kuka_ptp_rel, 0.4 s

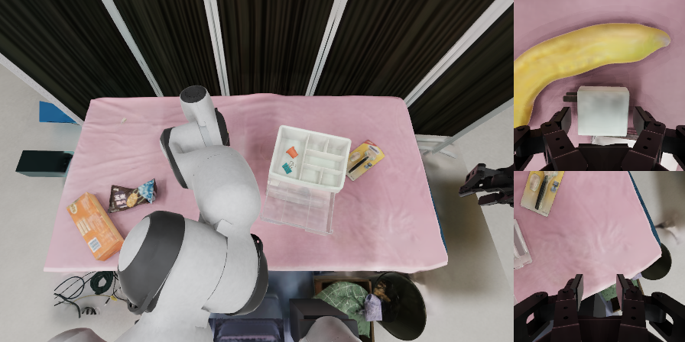R joints 0 -23 -32 -131 -12 111 -42, 364 -513 350, 0 1 -100, -47 -88 -1, 35. L joints 126 -57 -130 -100 -55 128 -34, 638 137 22, 0 1 -100, 17 -99 -1, 66. Camera 229 -31 839, 36 0 -93, 0 -100 0

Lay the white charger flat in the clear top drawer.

R: GRIP(35.5)
L: PTP_REL {A1 0.08, A2 -0.17, A3 -0.12, A4 0.23, A5 -0.09, A6 0.01, A7 0.12}
L: GRIP(25.9)
